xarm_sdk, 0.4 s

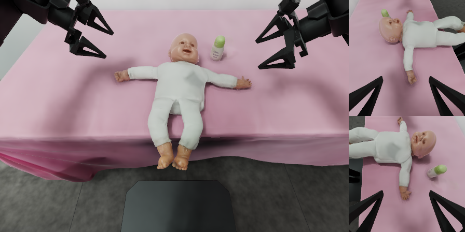R 585 -235 158, 21 61 -76, 98 -15 15, 99. L 638 238 153, 6 -70 -71, -99 6 -14, 97. Base. Camera 216 26 423, 50 -1 -87, 0 -100 0
right.set_servo_cartesian([585.5, -234.7, 158.0, 169.1, -39.0, 88.4])
right.set_gripper_position(844)
left.set_servo_cartesian([637.7, 237.9, 152.7, -168.6, -43.7, -101.7])
left.set_gripper_position(827)
base.move(0.0, 0.0, 0.0)

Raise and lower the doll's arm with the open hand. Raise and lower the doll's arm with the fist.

right.set_servo_cartesian([584.3, -237.0, 93.4, 169.2, -38.4, 88.2])
right.set_gripper_position(775)
left.set_servo_cartesian([629.6, 237.9, 79.0, -170.0, -44.2, -98.0])
left.set_gripper_position(742)
